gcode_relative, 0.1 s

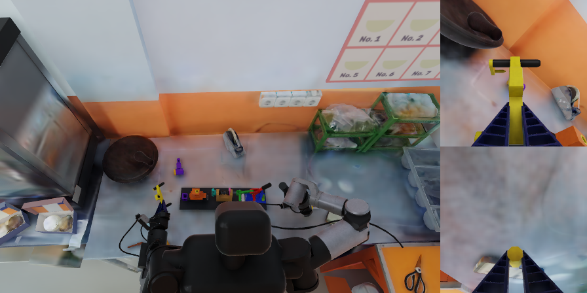R 295 -445 42, 0 -42 -91, 100 -1 0, 16. L 333 311 112, 99 3 -13, 11 -73 67, 15. Camera -100 49 1320, 53 -3 -85, -5 -100 1

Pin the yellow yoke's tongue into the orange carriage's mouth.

T1 G91 G1 X0.0 Y0.0 Z0.0 A0.0 B0.0 C0.0 S0.0
T2 G91 G1 X3.8 Y-23.9 Z5.9 A-5.4 B-1.0 C-2.9 S0.0
